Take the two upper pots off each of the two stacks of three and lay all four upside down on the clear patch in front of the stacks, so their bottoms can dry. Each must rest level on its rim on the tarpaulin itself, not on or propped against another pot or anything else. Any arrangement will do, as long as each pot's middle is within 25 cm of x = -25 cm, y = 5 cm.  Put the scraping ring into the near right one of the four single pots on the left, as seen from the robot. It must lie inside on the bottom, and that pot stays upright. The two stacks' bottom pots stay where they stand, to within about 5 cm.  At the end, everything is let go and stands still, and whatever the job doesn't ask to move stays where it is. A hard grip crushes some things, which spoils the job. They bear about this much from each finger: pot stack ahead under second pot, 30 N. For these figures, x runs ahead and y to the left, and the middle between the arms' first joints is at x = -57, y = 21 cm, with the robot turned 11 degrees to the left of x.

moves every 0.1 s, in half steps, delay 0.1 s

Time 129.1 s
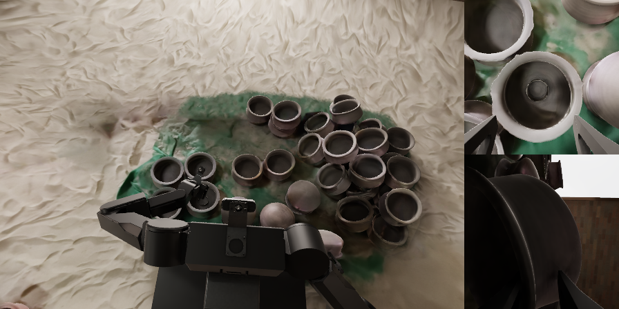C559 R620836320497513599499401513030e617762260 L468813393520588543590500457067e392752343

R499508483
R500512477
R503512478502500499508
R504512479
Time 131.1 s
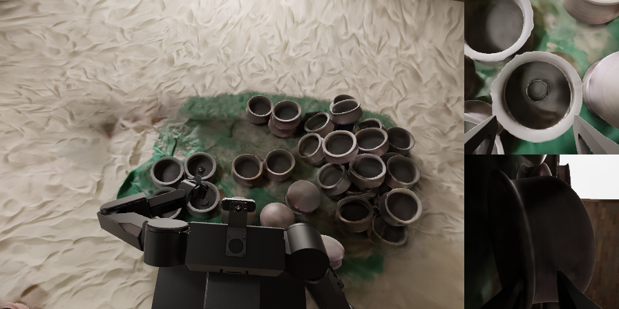C559 R620843307496516599499401516029e607768254 L468813393520588543590500457067e392752343

R499496511
R497498510
R498500507
R498500507
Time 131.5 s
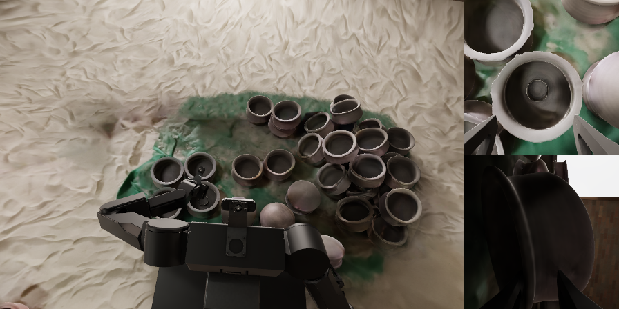C559 R621842308497514599499401514029e607769255 L468813393520588543590500457067e392752343

R499500506
R498500504
R500504497500500503540
R501508489500500503540
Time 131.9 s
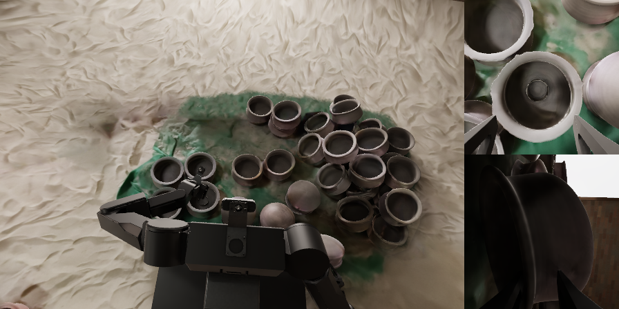C559 R621842309497513599499401513036e607769255 L468813393520588543590500457067e392752343

R507508482498502501540
R505514474496504501538
R508512471497502500526
R509512473497502500511
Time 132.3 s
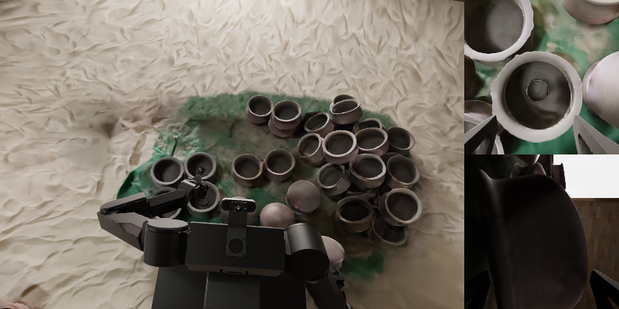C559 R620843308495512599502401513093e606770255 L468813393520588543590500457067e392752343

R509512475
R511510471497504500500e483508491
R516510468496506501500e481506489
R515510463496506501500
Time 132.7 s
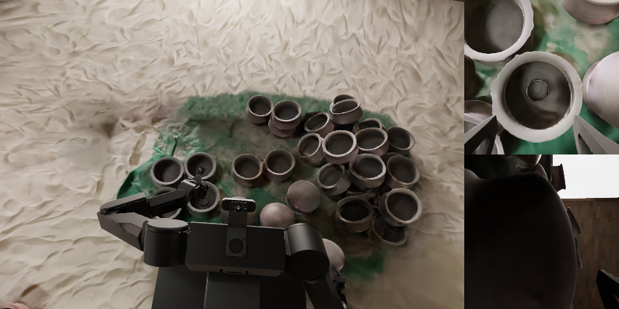C559 R621844306495511599503401511099e603772255 L468813393520588543590500457067e392752343

R520512464496514528500
R532514466499526554500
R524506466502526562500
R526508465502528564500
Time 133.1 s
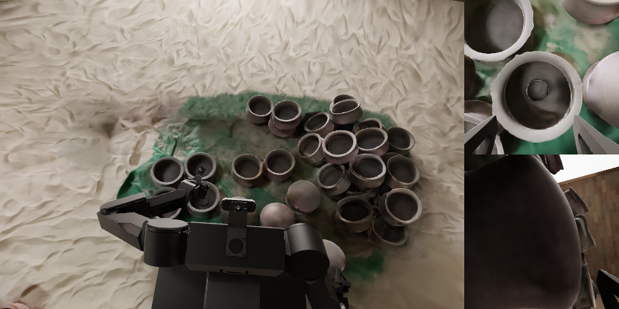C559 R626847303505510599532406508100e602772254 L468813393520588543590500457067e392752343

R522516466497520565500
R526524468490514566500
R531530471482508559500
R526534472477502555500
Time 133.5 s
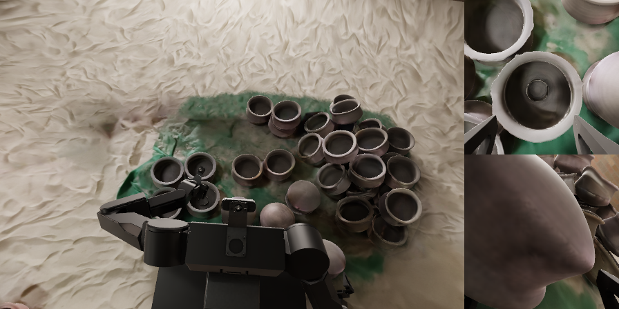C559 R630853301515518597576435501100e604769251 L468813393520588543590500457067e392752343

R521542471471500550500
R520544474465500542500
R520542474460500530500
R516536485463496524500
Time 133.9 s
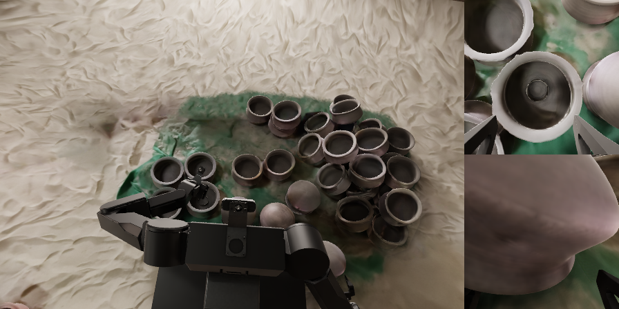C559 R632862298505543590595469509100e611765254 L468813393520588543590500457067e392752343

R507518482481498517500
R499502478496500511500
R483504465497504515500
R474506457496504518500
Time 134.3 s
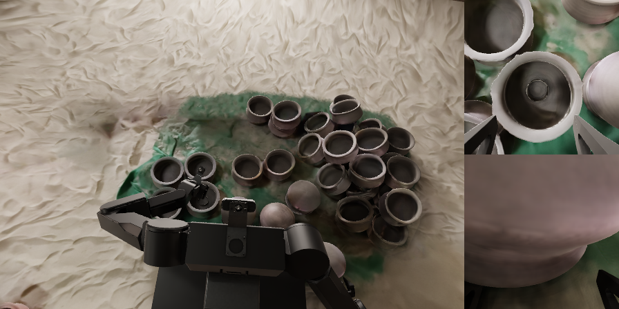C559 R632866296498553585598484513100e615763257 L468813393520588543590500457067e392752343

R472508454495504516500
R470510455493504518500
R475508461494504515500
R484506467495502509500
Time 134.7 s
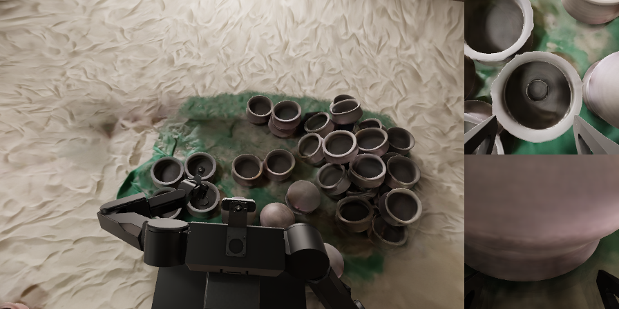C559 R626866294493552585599496511100e614764257 L468813393520588543590500457067e392752343

R488504469495502506500
R494508466494502502500
R497506470494500499500
R496508468493500500500
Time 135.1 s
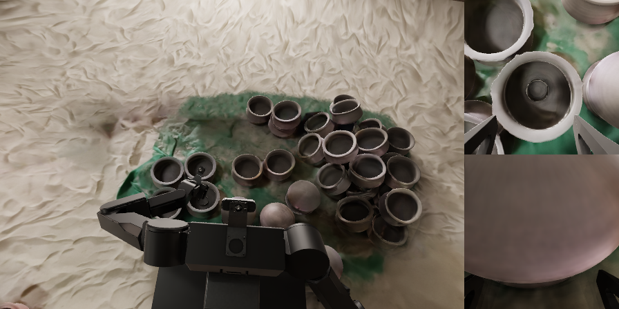C559 R625866293492551586599499510100e614764257 L468813393520588543590500457067e392752343

R495506471493500500500
R496506472493500500500
R496504475
R497504480
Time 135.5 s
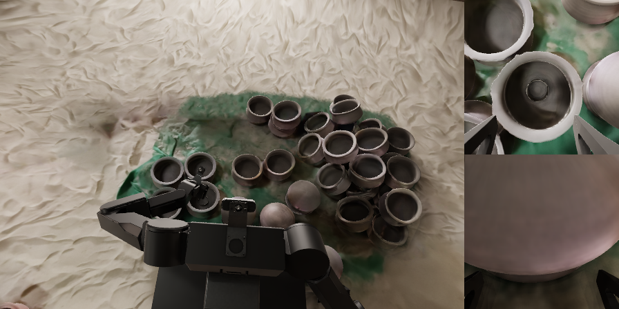C559 R625866292492552585599499510100e614764256 L468813393520588543590500457067e392752343

R499502486
R498500494
hold
hold
